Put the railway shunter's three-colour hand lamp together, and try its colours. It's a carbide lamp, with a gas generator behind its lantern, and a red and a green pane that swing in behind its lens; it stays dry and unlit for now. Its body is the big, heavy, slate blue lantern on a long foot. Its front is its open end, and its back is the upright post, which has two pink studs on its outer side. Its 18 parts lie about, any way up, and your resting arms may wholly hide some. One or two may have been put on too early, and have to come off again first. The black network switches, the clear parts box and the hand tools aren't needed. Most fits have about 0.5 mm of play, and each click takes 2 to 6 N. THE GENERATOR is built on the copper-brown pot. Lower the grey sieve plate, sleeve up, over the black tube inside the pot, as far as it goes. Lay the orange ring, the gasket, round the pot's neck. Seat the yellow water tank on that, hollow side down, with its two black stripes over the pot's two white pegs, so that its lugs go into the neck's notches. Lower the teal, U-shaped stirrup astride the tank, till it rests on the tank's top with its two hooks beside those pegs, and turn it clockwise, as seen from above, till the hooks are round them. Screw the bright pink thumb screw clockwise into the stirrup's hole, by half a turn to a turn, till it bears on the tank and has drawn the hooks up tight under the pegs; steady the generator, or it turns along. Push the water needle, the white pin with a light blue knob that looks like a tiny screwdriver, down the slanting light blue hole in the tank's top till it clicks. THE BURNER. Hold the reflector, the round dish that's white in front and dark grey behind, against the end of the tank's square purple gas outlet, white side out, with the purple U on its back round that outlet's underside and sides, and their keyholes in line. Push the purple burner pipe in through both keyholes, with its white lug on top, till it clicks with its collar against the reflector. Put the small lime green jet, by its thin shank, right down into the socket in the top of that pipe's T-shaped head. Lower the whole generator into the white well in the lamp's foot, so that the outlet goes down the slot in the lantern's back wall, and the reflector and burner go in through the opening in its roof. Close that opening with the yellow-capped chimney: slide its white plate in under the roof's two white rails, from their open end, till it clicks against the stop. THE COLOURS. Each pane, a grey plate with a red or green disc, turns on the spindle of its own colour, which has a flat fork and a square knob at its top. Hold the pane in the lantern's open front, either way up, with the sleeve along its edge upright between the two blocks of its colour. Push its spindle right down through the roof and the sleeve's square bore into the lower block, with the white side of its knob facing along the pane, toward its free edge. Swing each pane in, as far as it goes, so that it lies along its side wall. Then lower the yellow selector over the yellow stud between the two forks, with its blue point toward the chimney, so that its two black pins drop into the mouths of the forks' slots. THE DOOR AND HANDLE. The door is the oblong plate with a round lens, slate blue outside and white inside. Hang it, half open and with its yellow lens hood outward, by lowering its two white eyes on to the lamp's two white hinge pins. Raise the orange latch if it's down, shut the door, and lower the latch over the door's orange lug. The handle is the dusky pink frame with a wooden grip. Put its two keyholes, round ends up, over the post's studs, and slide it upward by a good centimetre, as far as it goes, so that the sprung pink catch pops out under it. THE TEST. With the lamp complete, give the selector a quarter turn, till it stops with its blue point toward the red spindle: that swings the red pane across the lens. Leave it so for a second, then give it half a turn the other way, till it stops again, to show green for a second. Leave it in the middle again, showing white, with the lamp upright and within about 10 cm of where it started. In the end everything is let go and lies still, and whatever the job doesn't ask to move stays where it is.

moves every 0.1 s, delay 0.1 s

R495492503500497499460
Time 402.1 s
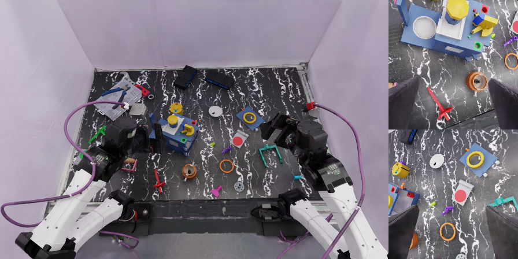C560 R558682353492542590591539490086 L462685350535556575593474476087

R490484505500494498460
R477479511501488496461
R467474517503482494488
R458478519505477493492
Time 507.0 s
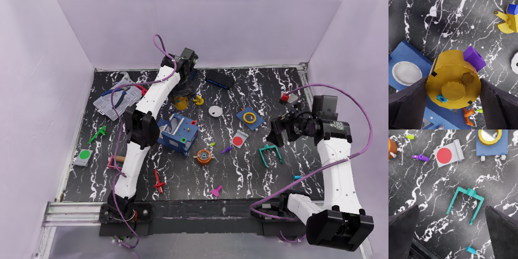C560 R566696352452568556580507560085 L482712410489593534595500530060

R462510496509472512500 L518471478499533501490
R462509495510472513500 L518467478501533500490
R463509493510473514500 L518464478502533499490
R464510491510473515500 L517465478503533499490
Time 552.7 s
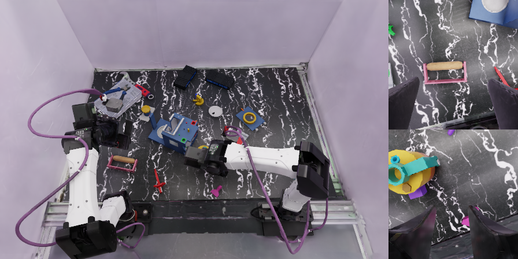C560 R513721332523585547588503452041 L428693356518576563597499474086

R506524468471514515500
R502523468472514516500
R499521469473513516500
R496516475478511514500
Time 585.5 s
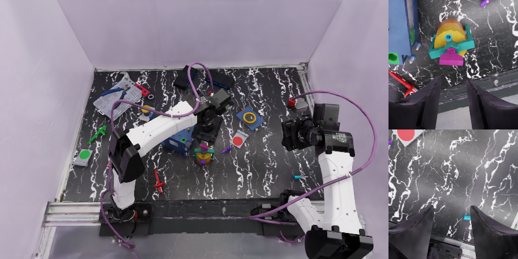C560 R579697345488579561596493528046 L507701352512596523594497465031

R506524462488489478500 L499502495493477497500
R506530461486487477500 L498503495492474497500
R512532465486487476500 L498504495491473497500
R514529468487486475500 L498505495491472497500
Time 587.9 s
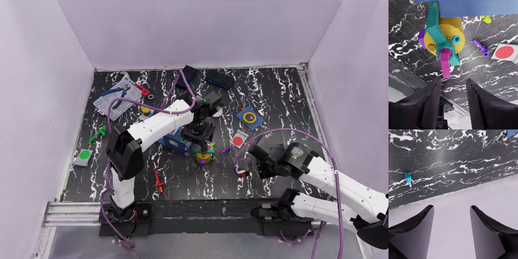C560 R576704335511587548474456586046 L506708354502600507546493589031

R477494510502476482500 L493502494497497501500
R473492511503476484500 L493502494497498501500
R468493509504476484500 L493501495497499501500
R464495508504475484500 L495498496
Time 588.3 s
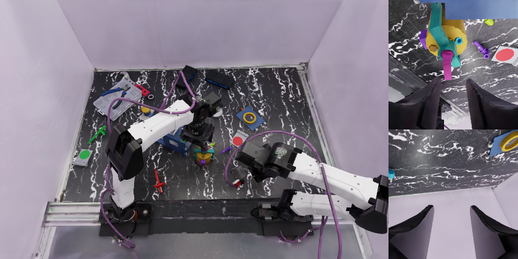C560 R568703337511587548451462579046 L506709354501600505543495590031

R460497506504476485500 L496497497
R459498505504476486500 L497497497
R471497504504482489500 L498498497
R471499502504483489500
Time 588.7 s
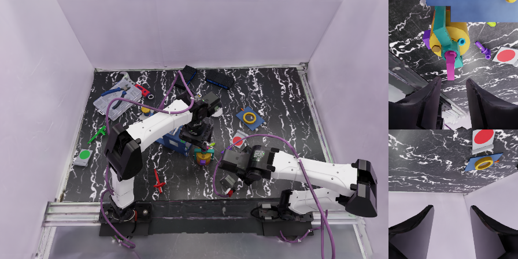C560 R555703340510586550429471564046 L505709353501600504542496591031

R469501500504483489500
R468501499504484489500
R465506497504484490500
R465507496504484490500
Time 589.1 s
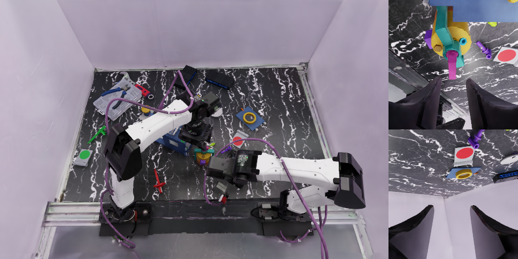C560 R543704340507586550417477551046 L504709353501600504542496591031

R462508495504483490500
R461512493503484490500
R462514493503485491500
R463516492503485491500
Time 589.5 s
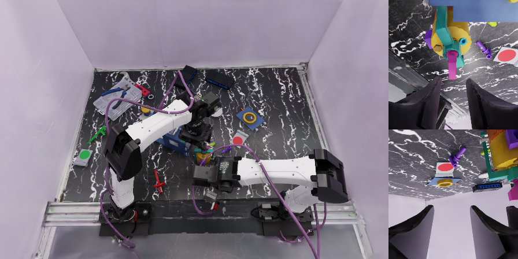C560 R528709338506587550408485537046 L504709353501600504542496591031

R476510494503489493500
R477513494503490494500
R477515494503491494500
R474518493502490493500
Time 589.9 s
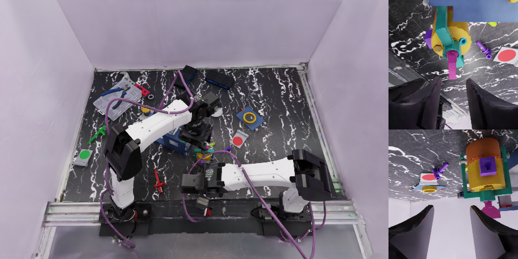C560 R518714336504587550405489528046 L504709353501600504542496591031

R477518493502491493500
R484516497502493494500
R489513500502494495500
R492512502501495496500
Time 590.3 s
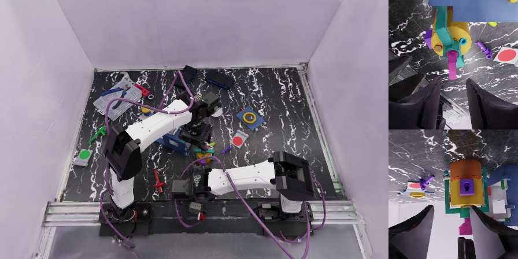C560 R509720335504587549403492521046 L504709353501600504543496590031

R494511502501495496500
R496509503501496496500
R497508503502497496500
R498508503502497495500
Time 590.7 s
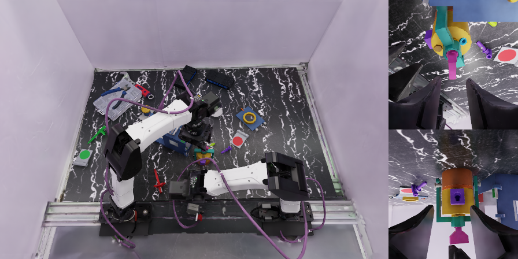C560 R506723336502587549402493517046 L504709353501600504543496590031

R499508503502498495500
R500508503501498495500
R502505503502498496500
R504503503502498496500
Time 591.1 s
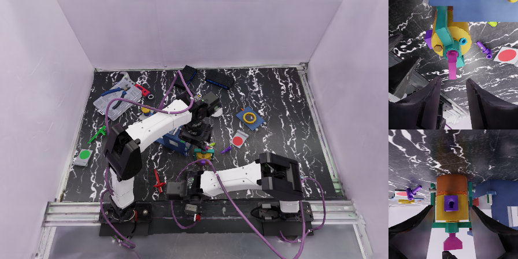C560 R504726336502587549401494516046 L504709353501600504543496590031

R506501503502499496500
R507501502502499495500
R508501502502500495500
R509501502502500495500
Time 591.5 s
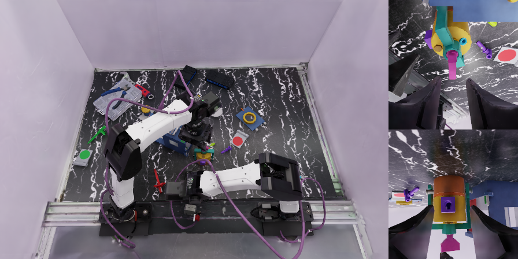C560 R503726336501587549401493515046 L504709353501600504543496590031

R508501502502500495500
R507500502502500496500
R506499502502500497500
R505499502502500498500
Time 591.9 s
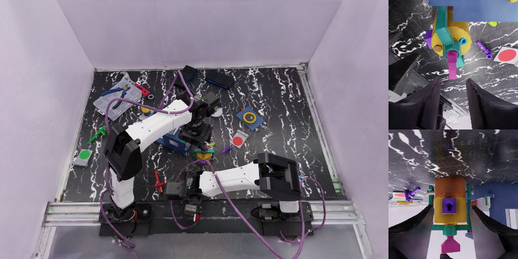C560 R503727336503587549401495515046 L504709353501600504543496590031

R504498502
R503499501
R503500501
hold
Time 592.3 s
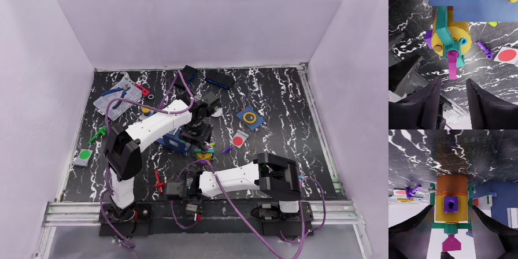C560 R504726336504586550401496515046 L504709353501600504543496590031

hold
hold
hold
hold
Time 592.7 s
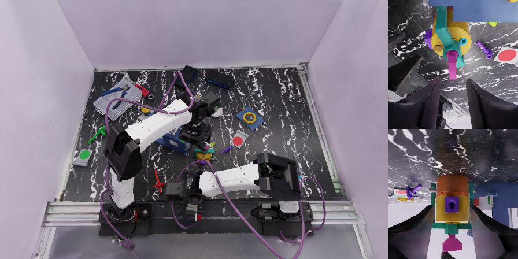C560 R504726336504586550401496515046 L504709353501600504543496590031

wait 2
R498499500
R500501505 L501506500
R502503511 L501511499
R502503510 L501511500
R500501511 L502510501
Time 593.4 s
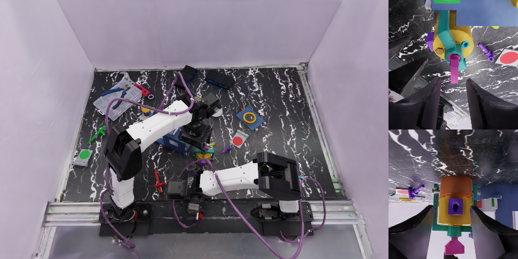C560 R506727338507586550401499515046 L504711352500600502543498590031

R496499510 L504508503
R496499510 L504509502
R496499508 L503506503
R496498507 L504502503
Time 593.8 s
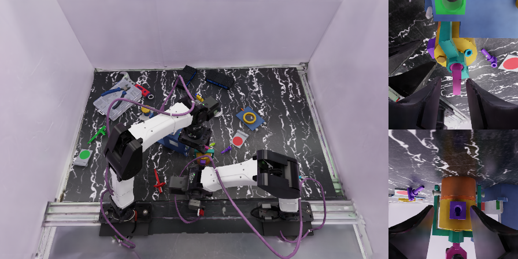C560 R507728341507586550401499516046 L503714352500600502543498590031

R495498506 L504499503
R497499508 L503498502
R497499509 L502498502
R497498506 L502498501
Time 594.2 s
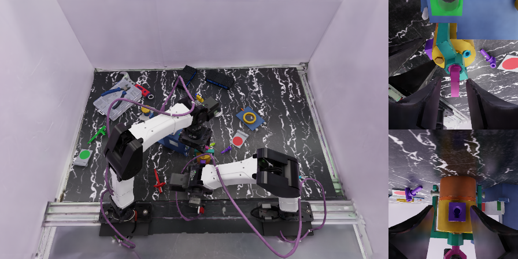C560 R507729343507586550401499515046 L504715352500600503543497590031

R495497503 L502498501
R495497500 L501499501
R495497500
R496497500
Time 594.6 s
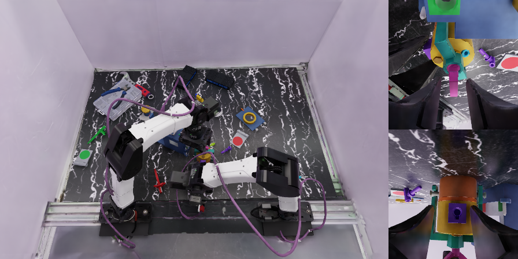C560 R507729345507586550401499515046 L504715353501600503543497590031

R496497500
R497497500
R497497500
R498498499
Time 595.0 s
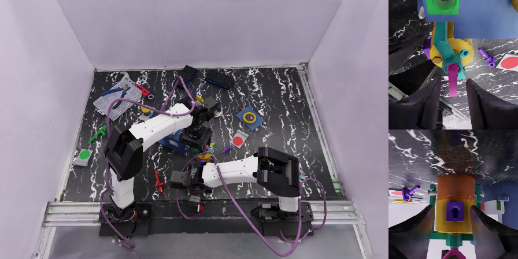C560 R507729345506586550401498515046 L504715353501600503543497590031

R499500499
hold
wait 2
R500500499500499499460 L500498500500500500470
R500500500500500499460 L500499500500500500470
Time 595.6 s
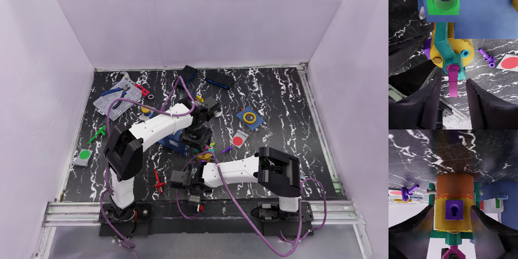C560 R507728345505586550401497515041 L504715353501600503543497590025

R500500500500500499465 L500498500500500500481
R501500500500500499479 L500499500500500500492
R500500500500500499478 L500499500500500500492
R500500500500500500478 L500499500500500500492
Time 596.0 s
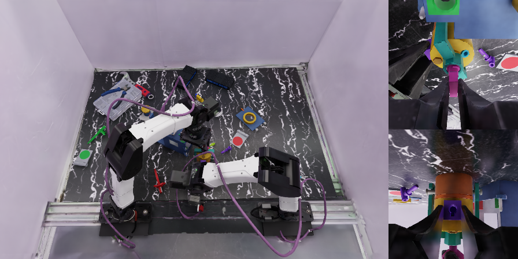C560 R506728345504586550401496515022 L504715353501600503543497590009

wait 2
L499501499
L499504499499500501492
L499506498
L498506498500519502492
L498506498500538502492
L499506499501554502492
L500505500501563502492
L499505500501568503492
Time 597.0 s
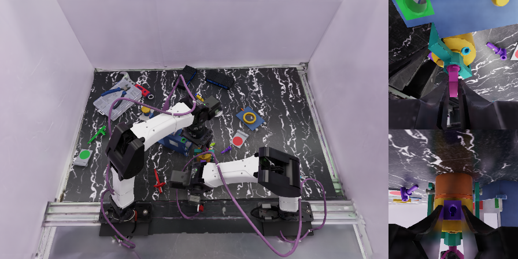C560 R506728345504586550401496515022 L505715352502600504567496574009

L498505499501570503492
L497505500501571503492
L497505499501572503492
L497505499501573503492
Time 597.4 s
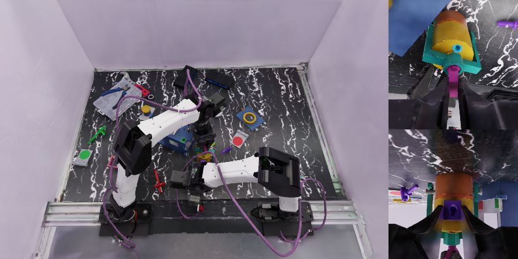C560 R506728345504586550401496515022 L506715352503600504595496529009

L497504499501573503492
L497504500501573504492
L497504500501572504492
L497504501501572503492
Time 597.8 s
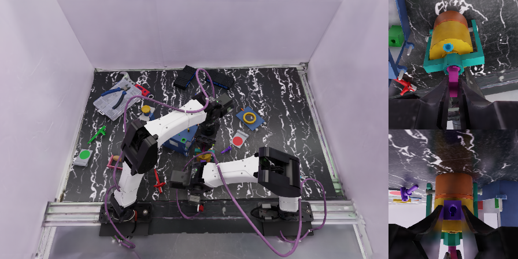C560 R506728345504586550401496515022 L507715350504600503590497457009

L497504502501572503492
L498504503501572503492
L498504504502572503492
L499504504502572503492
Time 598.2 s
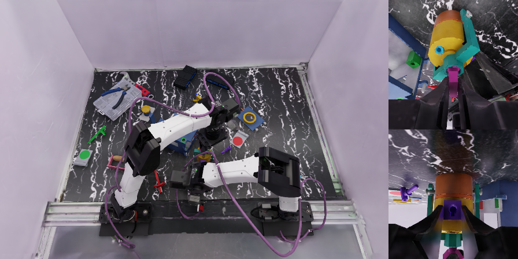C560 R506728345504586550401496515022 L506715348505600501546499411009

L499505504502572503492
L498504504502572503492
L498504504502572503492
L499504505502553502492
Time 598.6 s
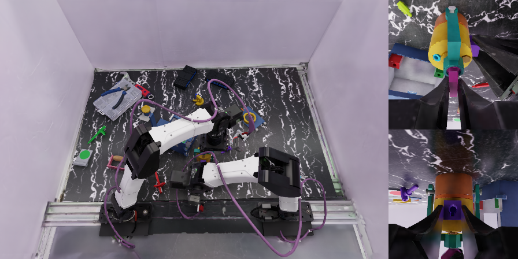C560 R506728345504586550401496514022 L505715347503600500491500400009

L500504505501535501492
L500504504501519501492
L500504503501510501492
L500504502501506501492
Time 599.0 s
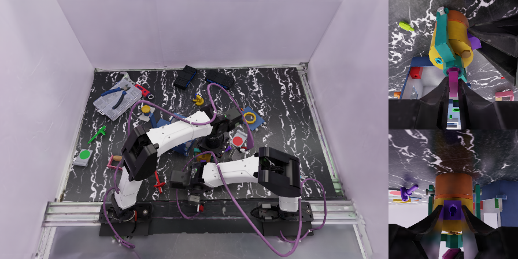C560 R506728345504586550401496514022 L503715347502600499452500412009

L499504502501504501492
L499504501501503501492
L500504501
L500504501
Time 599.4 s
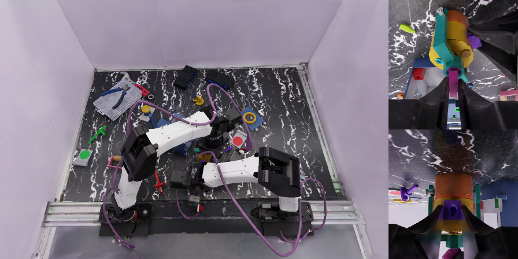C560 R506728345504586550401496514022 L503715347502600499447500415009

L500504501
L500504501
L500504501
L500504501
L500504501
L500504501500499500535
L500504501500499500535
L500503501499499500531
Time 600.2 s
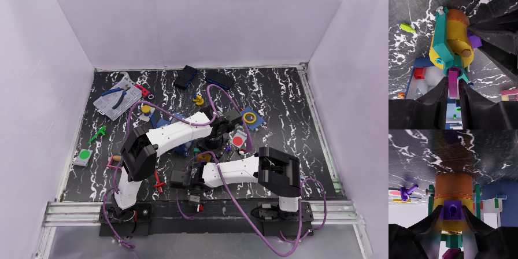C560 R506728345504586550401497514022 L503716347501600500446501416026

L503498501
L503495500
L504494500
L504494500
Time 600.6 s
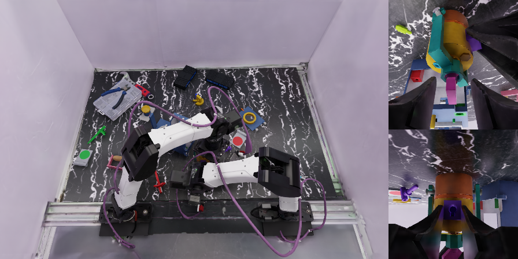C560 R506728345504586550401497514022 L502718347500600500446500416043

L504494500500477498500
L502496499499455498500
L500499498498435498500
L495502496496424499500
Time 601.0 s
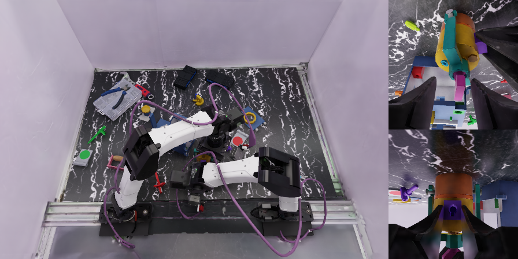C560 R506728345504586550401497514022 L506716349504600502464503407043

L493502494495419500500
L495500492495417500500
L497499492495416499500
L498499491495415499500
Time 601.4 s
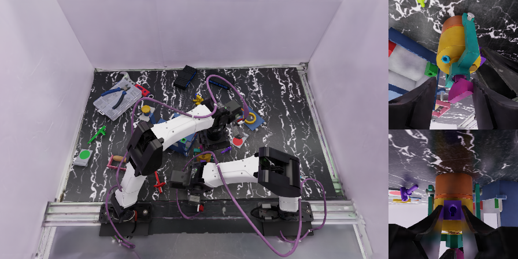C560 R506728345504586550401497514022 L506717350504600503535502406043

L498499492496415499500
L499499493496414499500
L498499492496415499500
L498496493497415499500
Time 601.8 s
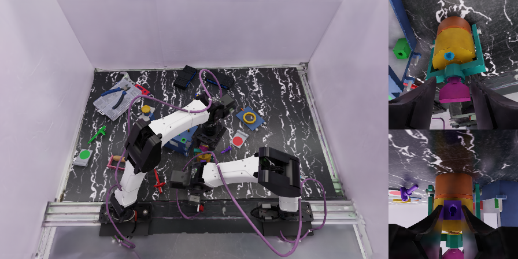C560 R506728345504586550401497514022 L506718351502600502591500458043

L500491495499414498500
L502491498500414497500
L502492499501414497500
L502493501501414497500
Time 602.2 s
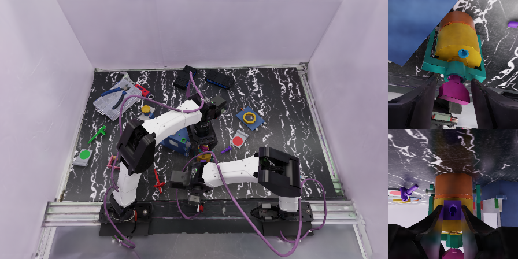C560 R506728345504586550401497514022 L505718351499600501594501534043

L502493503501436498500
L501494503501459498500
L500495503501478498500
L498496500501488499500
